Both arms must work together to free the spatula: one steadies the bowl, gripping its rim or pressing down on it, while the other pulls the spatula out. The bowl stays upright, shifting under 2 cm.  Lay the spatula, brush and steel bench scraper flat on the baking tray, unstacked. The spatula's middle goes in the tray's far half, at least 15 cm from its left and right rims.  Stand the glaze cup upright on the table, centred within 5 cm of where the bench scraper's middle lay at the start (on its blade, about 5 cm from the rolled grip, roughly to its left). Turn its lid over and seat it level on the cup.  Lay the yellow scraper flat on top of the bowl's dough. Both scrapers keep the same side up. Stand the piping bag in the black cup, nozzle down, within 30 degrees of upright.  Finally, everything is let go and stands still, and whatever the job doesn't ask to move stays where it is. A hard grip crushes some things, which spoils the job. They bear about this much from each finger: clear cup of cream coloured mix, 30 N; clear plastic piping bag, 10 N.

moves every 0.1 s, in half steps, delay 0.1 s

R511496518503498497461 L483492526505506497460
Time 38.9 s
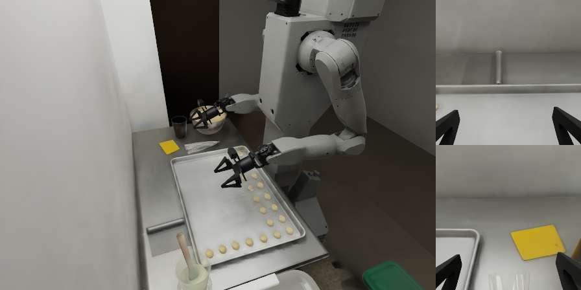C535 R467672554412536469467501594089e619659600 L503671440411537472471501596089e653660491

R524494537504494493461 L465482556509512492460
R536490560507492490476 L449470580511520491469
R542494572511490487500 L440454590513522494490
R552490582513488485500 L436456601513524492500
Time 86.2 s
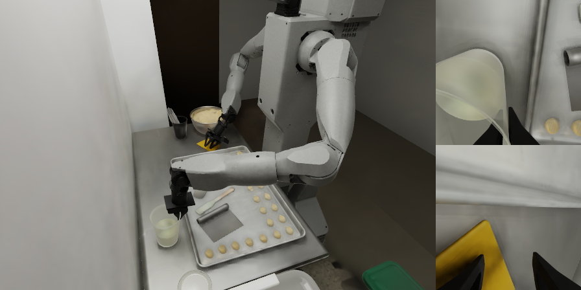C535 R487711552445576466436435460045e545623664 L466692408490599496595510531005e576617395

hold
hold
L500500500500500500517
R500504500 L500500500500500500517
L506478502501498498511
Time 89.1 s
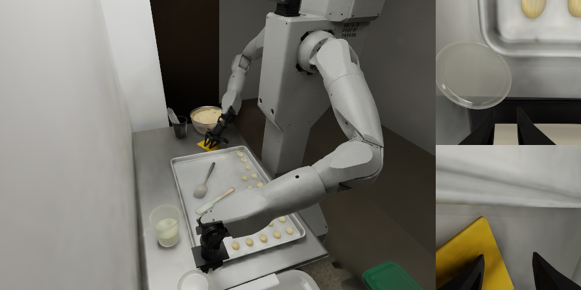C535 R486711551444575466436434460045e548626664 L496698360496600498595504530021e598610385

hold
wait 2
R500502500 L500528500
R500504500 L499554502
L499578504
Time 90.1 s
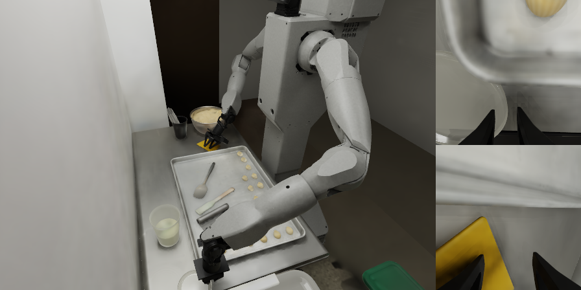C535 R486711551444575466436434460045e549626664 L497715361497600499595504531021e593617389

Re511504499 L497502497
Re511504499
R508506502
L496498501
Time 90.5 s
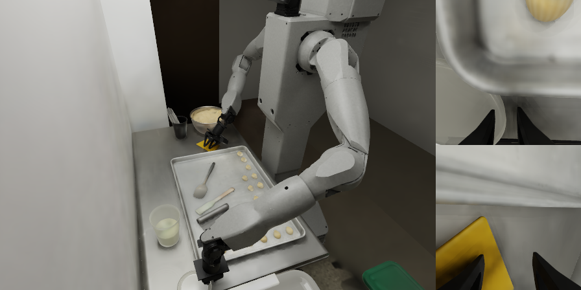C535 R485711551444575465436434460045e550626664 L496716360496600499595504531021e593618390

L496498501
hold
hold
R502504501 L500500500500500500479
R500504500 L500500500500500500479
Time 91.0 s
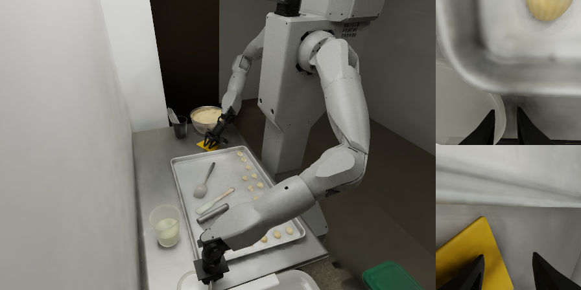C535 R486711551444575465437434460045e550626664 L496716360496600499595504531015e593618390

R502504501 L500500500500500500492
R499504502
R499504502
R502504501
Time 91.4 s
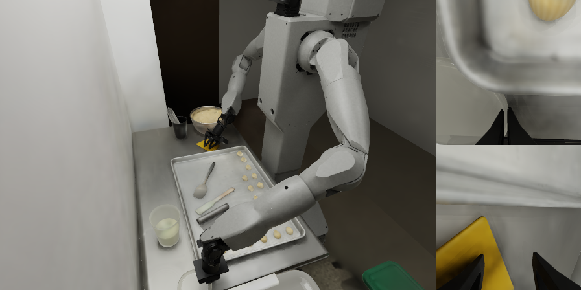C535 R485711551444575465437434460045e550627664 L496716360496600498595505531003e593618390

R499504502 L499494491
R499504502 L497488484
L495488469
R501504503 L487488460
R501504503 L488470467
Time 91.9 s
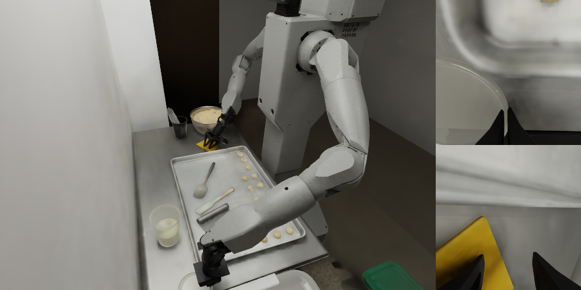C535 R485711551444575465437434460045e550627663 L496715356497600499595504531003e592617390

Re513506498 L488454484
Re515508499 L490444497
R508506502 L491438495
R504504501 L496458492
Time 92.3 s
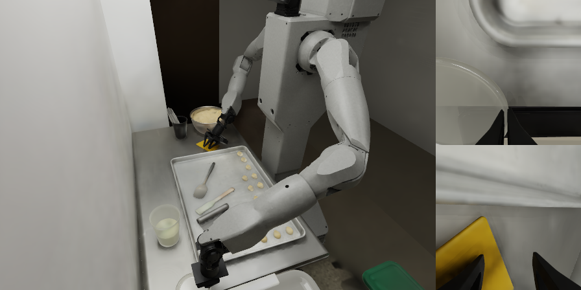C535 R485711551443575465437434460045e551627663 L495709354497600499595503530003e591615389

R501504503 L498482493
L498496499
L496500505
L496500505
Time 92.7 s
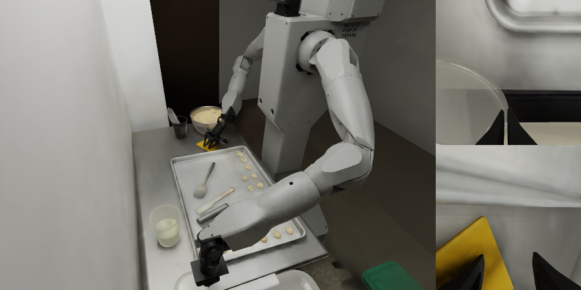C535 R485711551443575465437433460045e551628663 L495704352496600498595504530003e593613387

L497500503
hold
R504502501
hold
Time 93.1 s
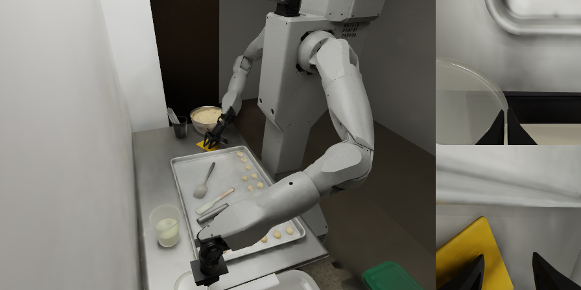C535 R485711551443575465437433460045e552627664 L495704353496600498595504531003e594612386

hold
R502504501
R502502501
hold
R522504511 L493482527501504509498
R541504517 L487464553501508517498
R566504523 L485448579503514524498
R575506528 L495446580500514525498
R579504529 L496442597501516530498
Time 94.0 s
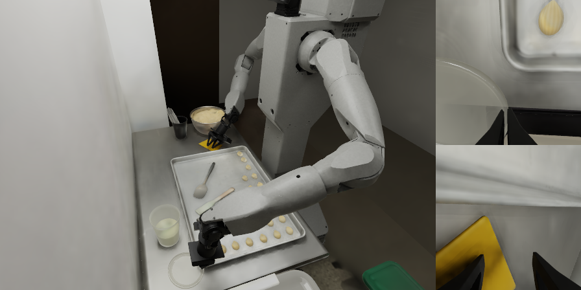C535 R493710554442574464438432461045e555625667 L489694367479598500595520523003e602608384

R579504529 L490436617502520534498
R579504527e543478524 L486440630503522537498
R578504527e546480521 L486444630503522537498
R582504526 L487454632503522537498
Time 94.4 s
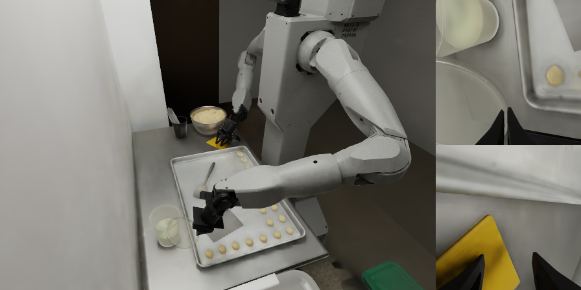C535 R504710559443574465438433461045e560620671 L485682388457590505590543512003e612603381

R587504524 L485458638505524537498e532510506
R579504523 L482466641504524539498e524526512
R575504522 L479472651503524543498
R577504521e544482514 L487490660504526539498
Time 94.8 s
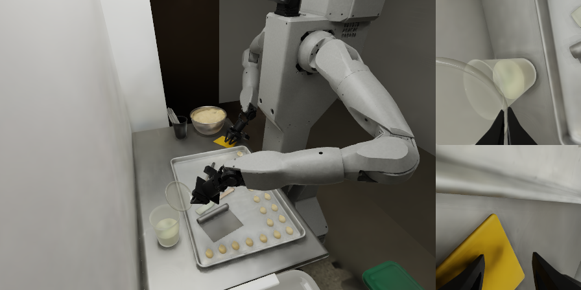C535 R518711563442574465438432461045e566617674 L478670413433572515573568501003e617605382

R577502521e548482513 L485496659507526538498
R577504521 L477496652506524542498
R574504517 L475500651506524542498
R543504510 L479510644505522537498e480590555
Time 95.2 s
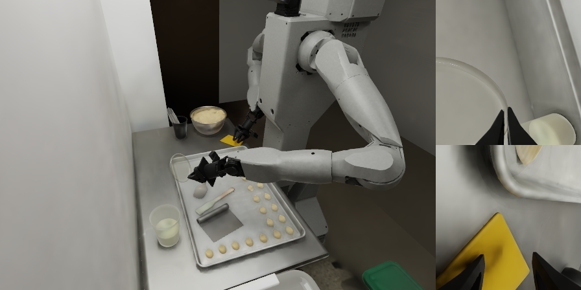C535 R531711567442574465438433460045e573613676 L473668443418549529549587491003e615615387

R517504505 L480516634506520533498e479590560
R506504502e523500501 L486520611506516527498
R504502501e527500500 L487520588503514522498
R510504503 L492510544500508513498
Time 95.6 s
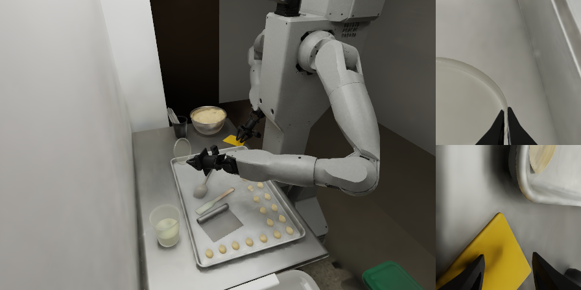C535 R534711567444575464437433460045e575612677 L469670469414528542526596489003e611630397

R504502501 L497504510
L500500494
L502500494
hold
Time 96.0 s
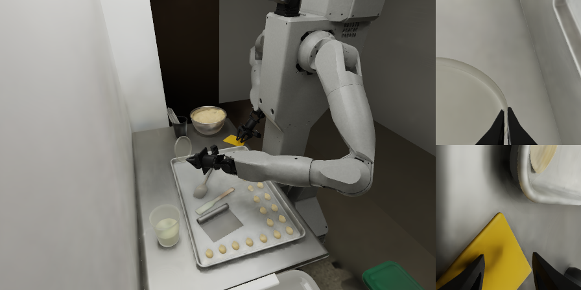C535 R534711567443574465437433460045e577613677 L469671472414525544522597488003e609633399

hold
hold
hold
hold
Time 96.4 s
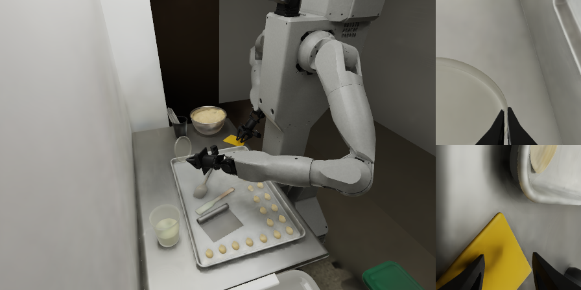C535 R534711567443574465437433460045e577612677 L469671472414525544522597488003e610633399

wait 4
R515502507
R528504511
R526504510
R515504505
R506504502
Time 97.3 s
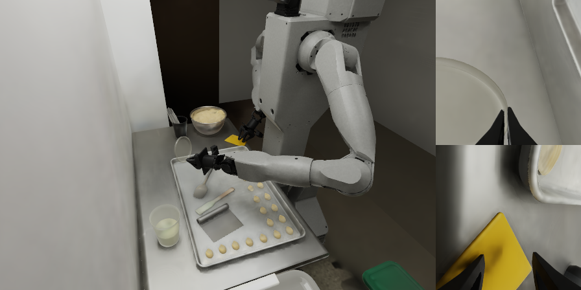C535 R537711568443574465437433461045e578612677 L469671472414525544522597488003e610633399

R504504501
R506504502
R503504503
R503504503
R505504504
R506504502
R506504502
R503504503
R503504503
R504502501
R506488502501498496496
R506474502
R502454501
R488432492495498509500e497466516
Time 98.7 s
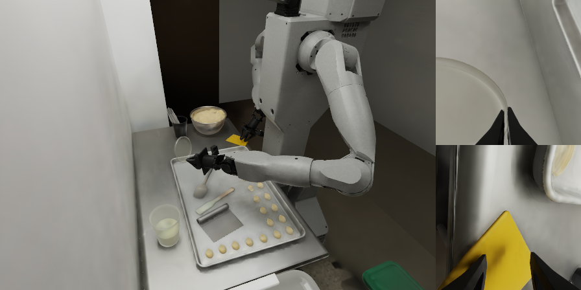C535 R541711570447578467434438458041e577609679 L469671472414525544522597488003e610633399

R497440497488496517500e507462517
R515460511484494522500
R552494540481490527500
R565510559473488538500
